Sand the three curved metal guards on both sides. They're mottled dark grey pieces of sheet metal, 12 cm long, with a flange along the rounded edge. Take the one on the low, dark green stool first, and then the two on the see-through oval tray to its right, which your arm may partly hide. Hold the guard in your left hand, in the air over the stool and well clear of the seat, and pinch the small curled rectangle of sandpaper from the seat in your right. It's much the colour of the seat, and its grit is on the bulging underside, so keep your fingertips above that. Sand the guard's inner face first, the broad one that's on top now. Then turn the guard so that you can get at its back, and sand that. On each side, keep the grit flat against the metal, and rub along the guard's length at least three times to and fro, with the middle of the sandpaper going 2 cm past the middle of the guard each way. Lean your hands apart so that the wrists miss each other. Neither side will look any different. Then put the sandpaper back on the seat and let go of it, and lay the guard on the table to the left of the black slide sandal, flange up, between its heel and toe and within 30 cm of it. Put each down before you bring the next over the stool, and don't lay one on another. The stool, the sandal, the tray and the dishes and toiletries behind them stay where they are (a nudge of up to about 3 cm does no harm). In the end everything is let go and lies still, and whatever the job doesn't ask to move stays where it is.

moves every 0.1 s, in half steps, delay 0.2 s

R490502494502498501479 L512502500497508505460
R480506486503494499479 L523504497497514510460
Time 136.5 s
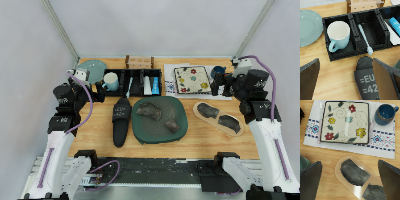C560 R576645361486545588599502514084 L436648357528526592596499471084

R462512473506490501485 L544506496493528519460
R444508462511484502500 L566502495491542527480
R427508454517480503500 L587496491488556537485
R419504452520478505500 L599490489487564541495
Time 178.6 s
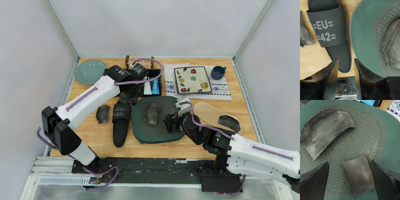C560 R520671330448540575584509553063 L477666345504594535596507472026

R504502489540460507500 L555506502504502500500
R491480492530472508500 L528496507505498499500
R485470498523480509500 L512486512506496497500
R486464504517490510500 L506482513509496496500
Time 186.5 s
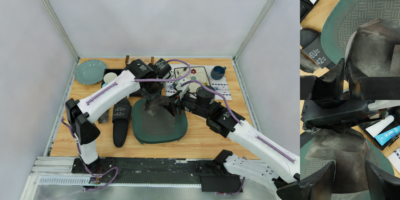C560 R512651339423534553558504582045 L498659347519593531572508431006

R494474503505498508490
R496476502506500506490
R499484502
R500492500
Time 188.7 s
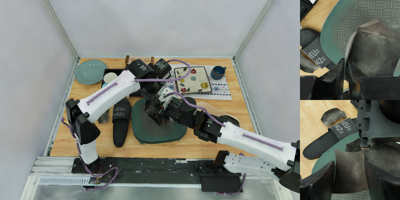C560 R496654330419532549553504584045 L498660347519593530572508431006

R553540536492488493490
R519544500493482491490
R468546448493482489490
R438548419494484487490
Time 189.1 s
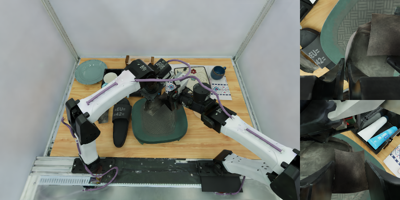C560 R512654348425532559563506577045 L498660347519593530572508431006

R422548400494490487490
R429546404495498488490
R464542446494508490490
R493538484496514491490
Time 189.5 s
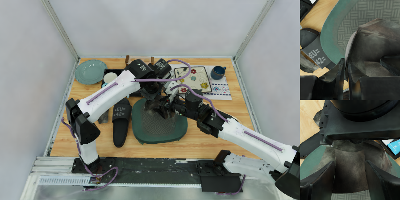C560 R500655335419532548552505585045 L498660347519593530572508431006

R538536539495514492490
R566536569495512492490
R587536589494508494490
R589538581494498494490
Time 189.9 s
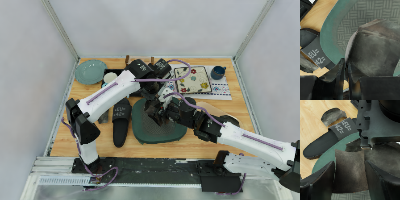C560 R498655332420532551555505583045 L498660347520593530572507431006

R553540536493488491490
R521544501492482490490
R466546447493480489490
R438550417492484486490
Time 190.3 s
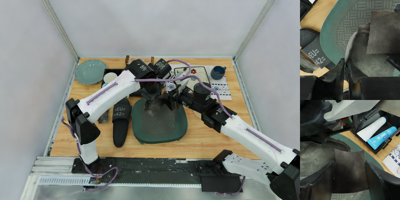C560 R512654349426531559564506577045 L498660347520593530572507431006

R420548399494490487490
R425546402494498487490
R464542446495510488490
R493538484496514491490
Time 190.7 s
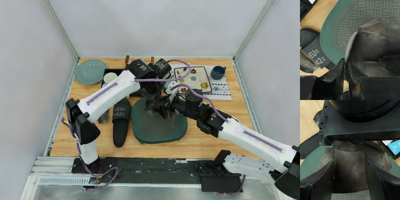C560 R500655335418532548552505585045 L498660347520593530572507431006

R539536540495516492490
R568536573495512492490
R589536590494508494490
R591538582494498494490
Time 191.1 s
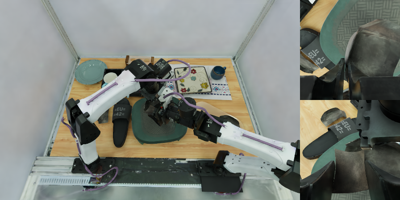C560 R496655330419532549553504584045 L498660347520593530572507431006

R553540536492488493490
R521544501492482490490
R466546447493480489490
R436548416492482486490
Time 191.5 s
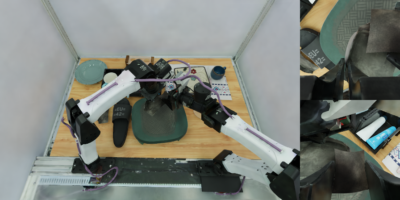C560 R513654349426531560564506576045 L498660347520593530572507431006

R418548396494488487490
R423546399494498487490
R462542443495510488490
R494538483496514491490
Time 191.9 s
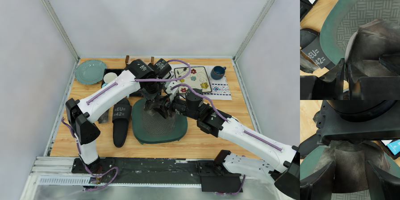C560 R502655338419532549553505585045 L498660347520593530572507431006

R541536541495516492490
R570534574495514492490
R590536591494508494490
R589538581494498494490
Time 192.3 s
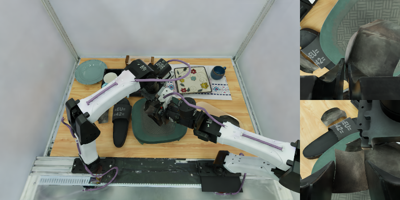C560 R496655330419532549553505585045 L498660347520593530572507431006

R551530539496488495490
R515522506500482496490
R491488481502480497490
R490452478504484498490
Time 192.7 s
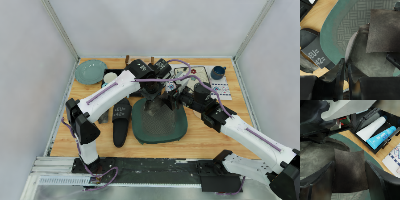C560 R513654349426531559564506577045 L498660347520593530572507431006

R523452458494494503490
R555466435483502509490
R577504418462512513490 L500500500501494491494
R581532418443520517490 L500500500500488484494
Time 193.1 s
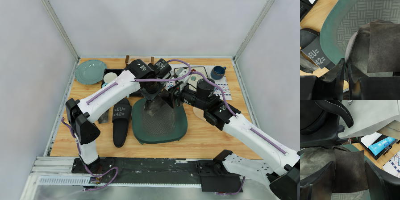C560 R511648348422528556560505580045 L498660347520593530572507431006

R560568438423524520490 L500500500501474463494
R541590454410526523490 L497494498500460444494
R522592471402530528490 L500480500503444420494
R511584478402532532490 L513466505506434404494
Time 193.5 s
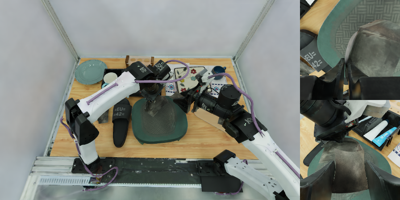C560 R523637338423522561564520574045 L499662348521593531574505433006

R502578489400536536490 L524464510509428391494
R498570496403538538490 L533466515507426386494
R490560506406540537490 L537464520508426384494
R484550511410540538490 L539458525509426382494
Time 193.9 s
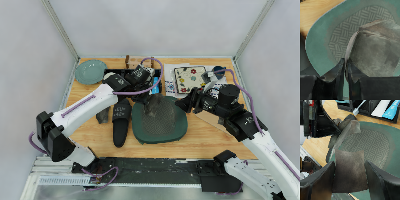C560 R526644336428535561567560544045 L494664346542580543589474462006

R475544522415540538490 L538450530511428383494
R470538531417542539490 L532444533512430386494
R465534540423540536490 L525438533513434396494
R457530544430538533490 L520436528514440406494
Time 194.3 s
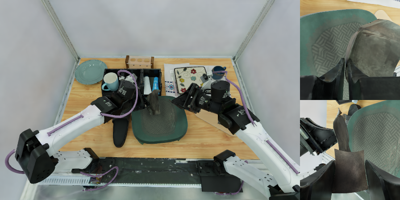C560 R523650339431545557557582504045 L495667345555556562576435491006

R456524546442534528490 L515436525514452422494
R456518543453528524490 L507440523513462438494
R468510527469518517490 L500446519512474456494
R482506515483512509490 L499456513509484468494
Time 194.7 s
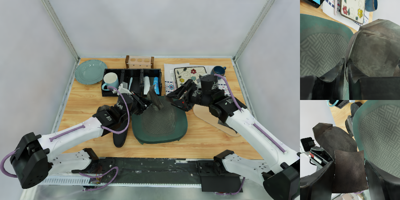C560 R519654346434553553543585469045 L498667347553537576552414505006

R491506504491506504490 L497468505508490479494
R496506500 L497478501506494485494
R495508497 L497486498506496490494
R497510498 L498488496505498491494
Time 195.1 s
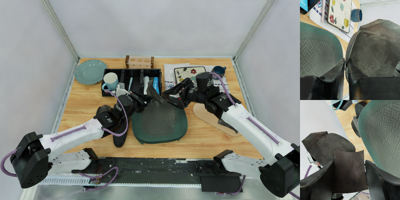C560 R516655350434554552534583457045 L498662349550527582538408507006

R497510498 L498488496504498493494
R498510499 L499488497
R498508499 L501492498
R501506498
